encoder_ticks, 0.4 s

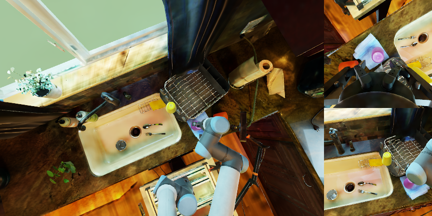R joints -233 -92 116 -114 -90 -203, 375 -275 152, 1 0 -100, 50 87 0, 78. Camera 462 -41 1032, 13 -5 -99, -40 -92 0
-605,1003,3365,750,1027,-263,78

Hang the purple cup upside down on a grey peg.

-605,1023,3393,704,1027,-263,78
